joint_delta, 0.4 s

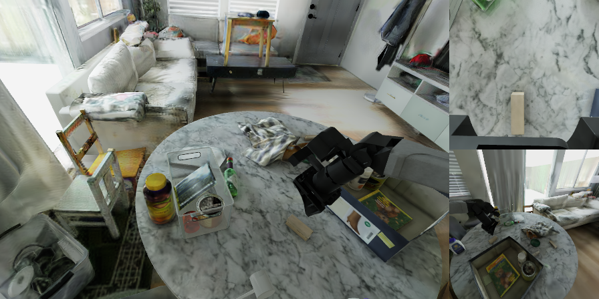R joints 1 112 98 -56 0 -1, 413 8 108, 35 1 -94, 3 -100 0, 41. Camera 295 453 604, 59 -51 -63, -61 -79 6

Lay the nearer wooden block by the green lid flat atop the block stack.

R422496640412490448495
